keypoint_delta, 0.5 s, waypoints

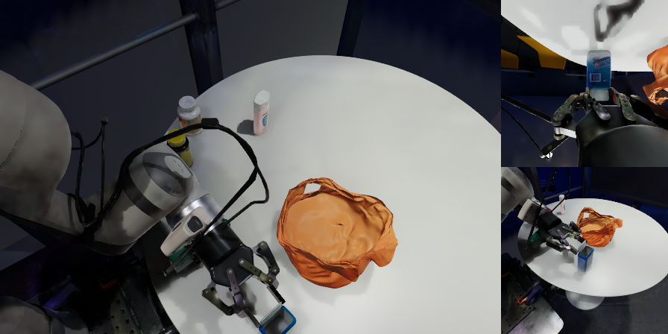R 28 668 138, 63 29 -72, 75 0 66, 52. Camera 770, 0 85 53, 100 0 0

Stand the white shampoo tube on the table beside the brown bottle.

R502458503469546499501545523
